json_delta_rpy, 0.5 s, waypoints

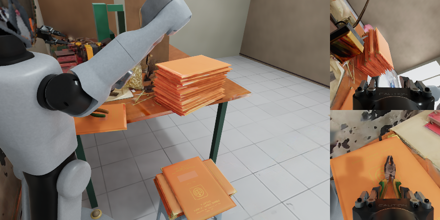R 290 17 55, -4 58 -81, 100 9 1, 45. L 459 254 336, 26 -94 -20, -37 -29 88, 46. Camera -380 -614 590, 80 30 -52, 36 -93 1

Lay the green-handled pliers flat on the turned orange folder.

{"right": {"position": {"x": -5.8, "y": 3.0, "z": -21.9}, "rotation": {"roll": 0.0, "pitch": 0.5, "yaw": 0.4}, "grip": 0.61}, "left": {"position": {"x": -0.1, "y": 0.1, "z": -0.1}}}
